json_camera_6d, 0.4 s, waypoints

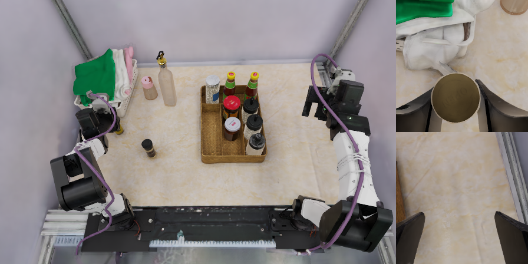R 421 -81 865, 19 -39 90, 98 16 -14, 87. L -350 -56 1040, 4 -56 83, 100 0 -5, 37. Camera 952, -4 -50 -87
{"right": {"position": [0.421, -0.081, 0.865], "rotation": [0.091, -0.905, -0.415, 0.977, 0.162, -0.140], "gripper": 0.087}, "left": {"position": [-0.350, -0.056, 1.040], "rotation": [-0.027, -0.827, -0.562, 0.999, 0.001, -0.050], "gripper": 0.037}}

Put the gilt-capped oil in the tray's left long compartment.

{"right": {"position": [0.422, -0.081, 0.865], "rotation": [0.091, -0.905, -0.416, 0.976, 0.164, -0.142], "gripper": 0.088}, "left": {"position": [-0.352, -0.073, 1.015], "rotation": [-0.021, -0.820, -0.573, 0.999, 0.004, -0.042], "gripper": 0.000}}
